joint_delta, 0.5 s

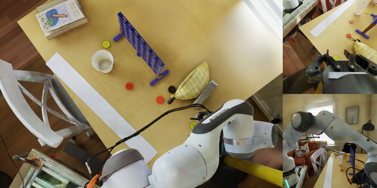R joints -24 48 -15 -85 30 92 18, 500 -248 77, -25 60 -76, 92 40 1, 66. Camera 400 -70 1266, 10 6 -99, 49 -87 0

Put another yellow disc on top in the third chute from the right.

R454627520652524437526499
